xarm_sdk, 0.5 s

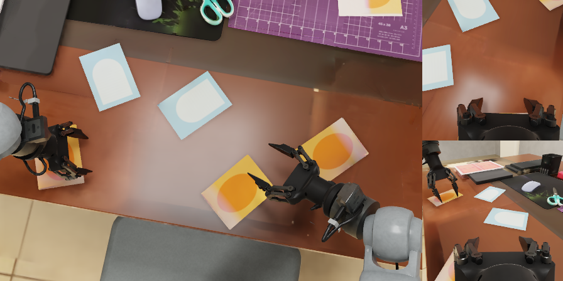R 382 -94 107, 37 79 -49, 90 -43 0, 74. L 341 271 28, 13 -41 -90, -94 -35 2, 75. Camera 128 -39 1301, 22 4 -97, 19 -98 0
right.set_servo_cartesian([381.8, -94.0, 107.4, -179.5, -60.5, 64.3])
right.set_gripper_position(704)
left.set_servo_cartesian([341.2, 270.8, 28.2, 179.0, -25.4, -69.3])
left.set_gripper_position(711)

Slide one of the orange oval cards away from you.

right.set_servo_cartesian([381.4, -93.0, 108.9, -179.7, -60.7, 64.7])
right.set_gripper_position(709)
left.set_servo_cartesian([341.6, 274.9, 30.9, 179.5, -25.4, -69.5])
